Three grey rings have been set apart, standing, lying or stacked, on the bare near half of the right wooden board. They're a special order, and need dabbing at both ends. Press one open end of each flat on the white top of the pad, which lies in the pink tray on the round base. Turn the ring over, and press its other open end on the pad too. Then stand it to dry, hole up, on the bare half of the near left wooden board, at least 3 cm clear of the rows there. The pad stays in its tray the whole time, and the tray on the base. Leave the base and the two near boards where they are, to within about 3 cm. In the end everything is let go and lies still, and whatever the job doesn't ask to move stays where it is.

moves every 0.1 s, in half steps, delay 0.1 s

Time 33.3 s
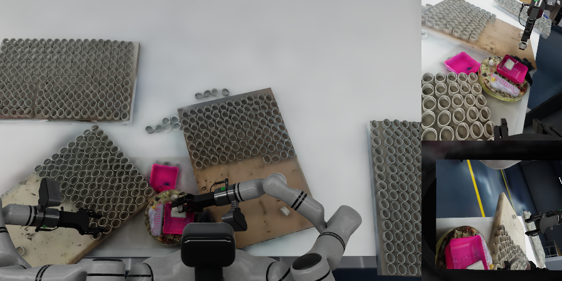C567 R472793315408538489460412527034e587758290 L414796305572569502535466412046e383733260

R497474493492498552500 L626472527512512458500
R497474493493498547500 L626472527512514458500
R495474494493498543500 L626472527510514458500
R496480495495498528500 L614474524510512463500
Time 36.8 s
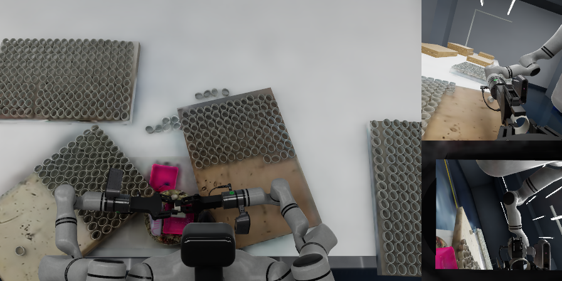C567 R472788314401494487502405530034e573769282 L473788314597522496503471404028e401760268

L500500500500500500494
L500500500500500500504
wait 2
R499500498500500500514
R499500498500500500512
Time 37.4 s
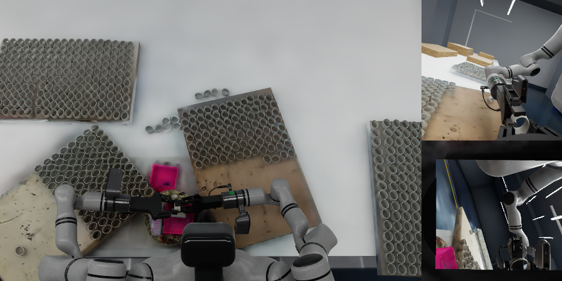C567 R472787314401494486502405530035e573769282 L473788314597522496503471404028e401760268

R500500500500502500508
hold
R499504503
hold
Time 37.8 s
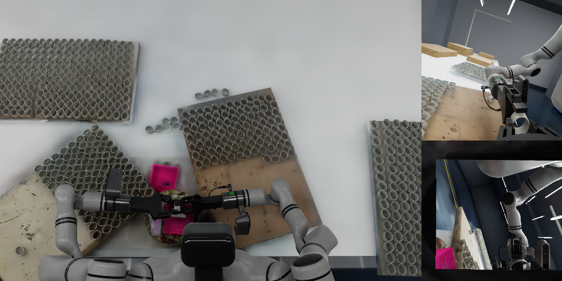C567 R472787314401494487502405530045e573769281 L473788314597522496503471404028e401760268

hold
R500500500
R512500501 L496500502
R523502503 L494500501
R547506507510498498500 L485496500500500504500
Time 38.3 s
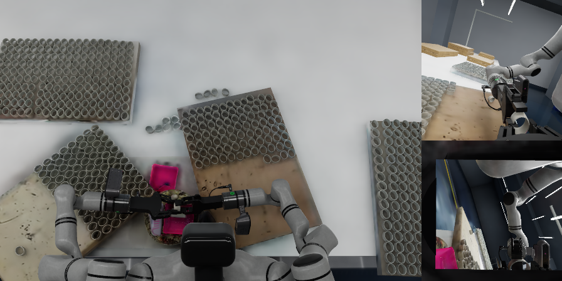C567 R472787314401494487502404530045e573769281 L473788314597522496503470405028e401759268

R565510508521496493500e539478520 L476494500499500507500
R577514510536492488500e549470522 L476500500499498522500
R583518509548490485500 L479506498498498534500
R585522508555486482500 L487514499498496549500
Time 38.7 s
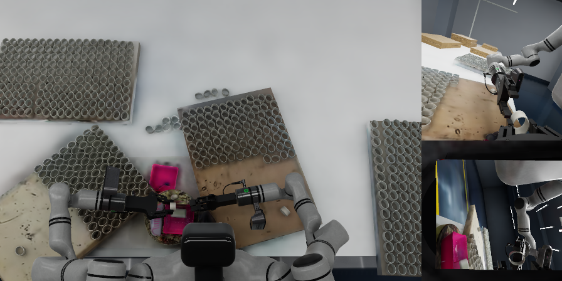C567 R486790315402502482496401509045e581764284 L469788314594533496507469405028e397756267

R587524507557484481500 L495520498496494559500
R587522509558480483500 L498520496497496563500
R588522507558478483500 L497522497497498563500
R587522509556476484500 L498518501499500562500e492454589
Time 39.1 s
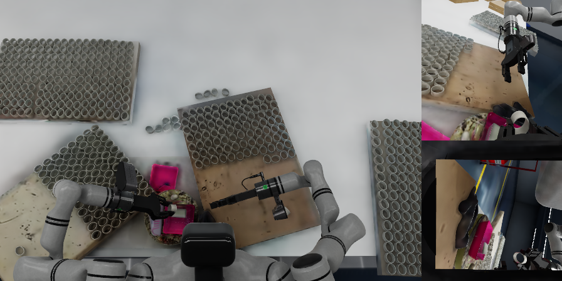C567 R503795317406523476486407465045e590757288 L468792313573569497525470408028e391747269

R588522507554472484500 L499518503499500562500e514454621
R587520509553468485500 L501516502499502562500
R589520508551466486500 L502512504499504562500
R587518509550464489500 L505510506499504562500
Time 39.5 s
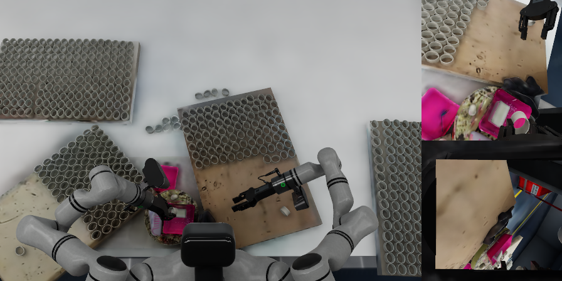C567 R521800318415544470491431428045e595749293 L467797312535594494541479411028e396737292

R588518507548462490500 L509510505499504562500
R587518507545460489500 L511508504498504554500
R588518507544458487500 L513506499496504545500
R588518507542456490500e506474513 L507504497497502532500
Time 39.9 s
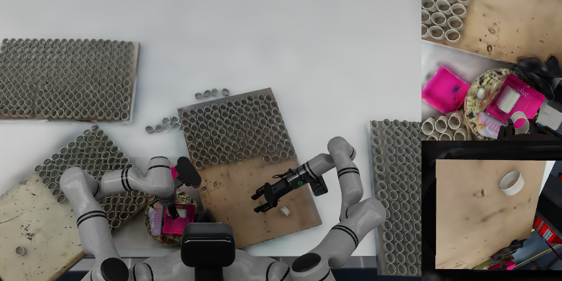C567 R539804319429561466512462408045e598742297 L467800313493599491547495412028e420729316

R590518506540454491500e503476512 L507502497499504518500
R586516506535452491500 L504502498500502509500e522478510
R587516507535450489500 Le505476506
R579514506530454489500
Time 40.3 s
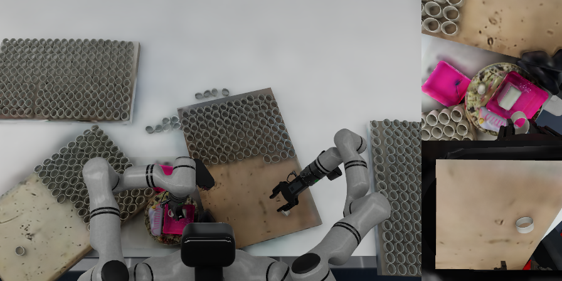C567 R557808320446576463544489411045e599736299 L468800312481598490546500411028e432726320

R570512506525460491500
R548508505517472494500
R530504504512484497500
R514502502506492499500
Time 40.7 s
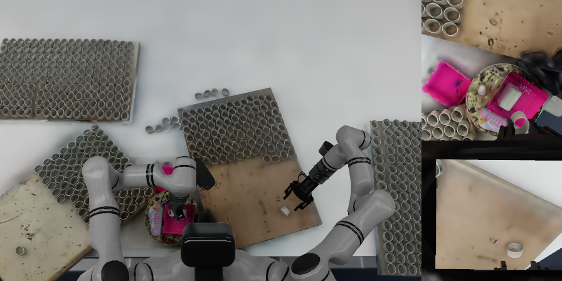C567 R568810321459584464565499424045e600733300 L469800313481598490546500411028e432724320

R508502499 Le496488502
Le496488502
hold
hold
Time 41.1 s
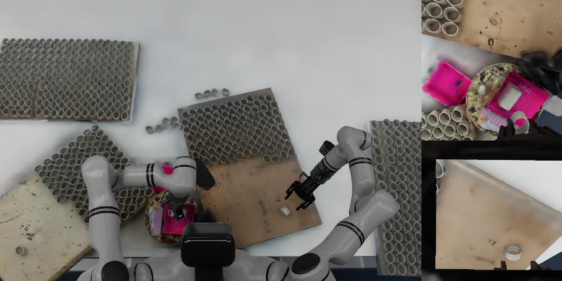C567 R570811321460585464567501426045e601733299 L468800313480598490546500411028e432723321

hold
hold
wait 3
R497510499 L502510504
R496520495 L504522505
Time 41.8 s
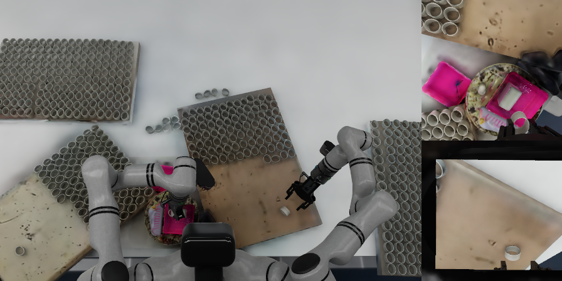C567 R570811321460585464567501426045e601732299 L468800313481598490547500411028e432723321

R491538489 L510540509
R486552484 L514554511
R484548483 L511548506
R485540485 L507536501
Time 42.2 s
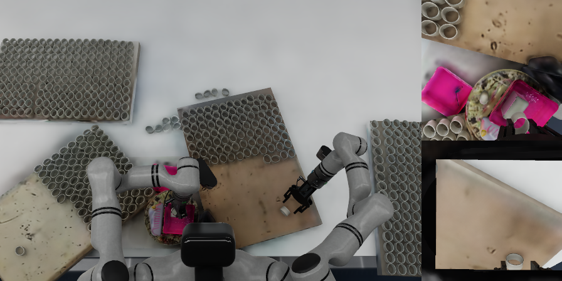C567 R569819319460585465567501426045e600737298 L470809315480598490547501412028e434727320

R486530489 L504528500
R486524489 L502524499
R490518491 L501518497
R493512494 L501512497
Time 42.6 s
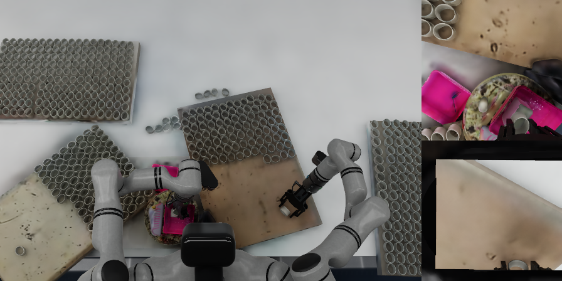C567 R567824317460585465567501426045e600740296 L471814315480598490547501412028e434730319

R495506498 L501508497
R497502499 L501506497
R497502499 L501506497
R497502499 L501506497
R497502499 L501504497
R497502499 L501504497
R497502499 L501504497
R497502499 L501504497
R497502499 L501504497
R497502499 L501504497
R497502499 L501504497
R497502499 L501504497
R497502499 L501504497
R497502499497500499494 L501500497
R497502499497500499494 L501494497
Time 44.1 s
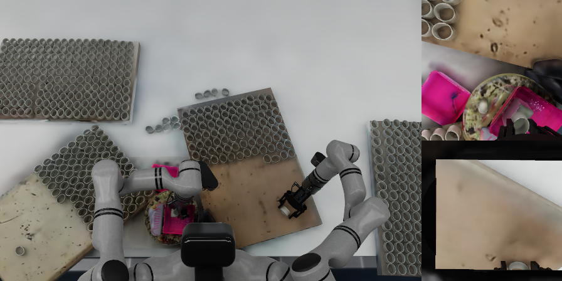C567 R566826317460585464567500426044e599741296 L471814315480598490547501412028e434730319

R496502500500500500488 L497476497
R497502499500500500488 L492460497
R498502501500500500488 L463458497
R499502503500502500488 L440464494
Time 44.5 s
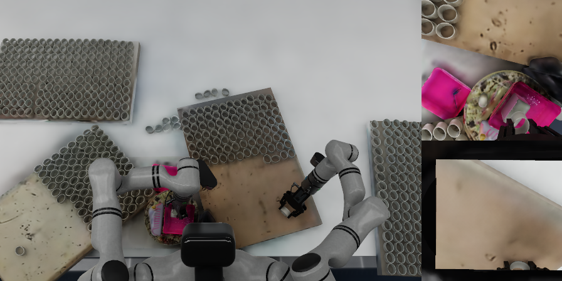C567 R566826316461585464568500426035e599741296 L469809315481598490546500411028e431728319

R499500503500502500494 L405480492
R498500501500500500494 L386494490
R498494501500500500494 L372502487500500500500
R499486503500500500504 L372504489e384498427
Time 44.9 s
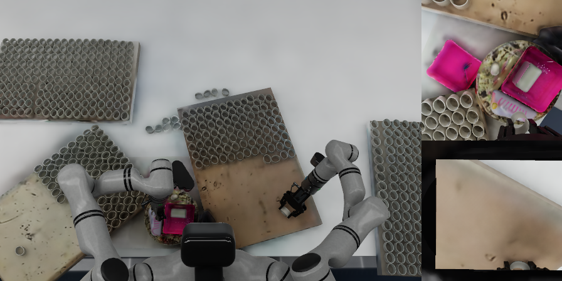C567 R566826316461585464567500426035e599740296 L450806313481598490545500411028e414724314

R498466501502498504500 L370504488e393496416
R496450500502494505500 L368504484
R482448499507482510500 L370504484499498503500
R469450499512472517500 L368504484
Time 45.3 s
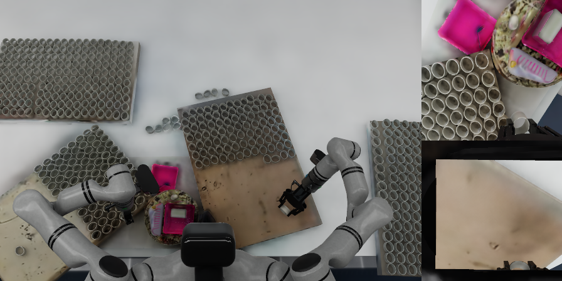C567 R564819317459584464570504429035e601739296 L425806310481598490543499410028e393721297

R452458501520460524500 L370504484
R446466502522454530500 L367502483502496504500
R440472503523452531500 L369504482
R437474502523452531500 L368506480501498502500e480480415
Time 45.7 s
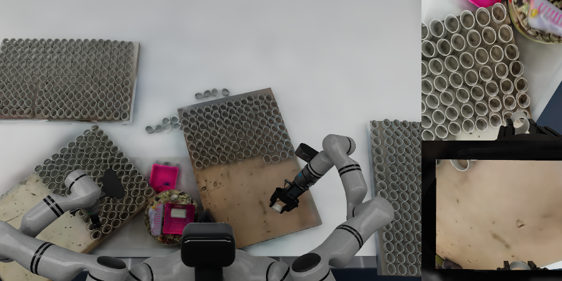C567 R554812317455581464585527455035e601738297 L399807308481598491542500409028e382714277

R437474502525452532500 L371512481e486494430
R437476502525454532500 L375520475
R437480502527454532500 L379526479498498501500
R436480500527454532500 L380530481
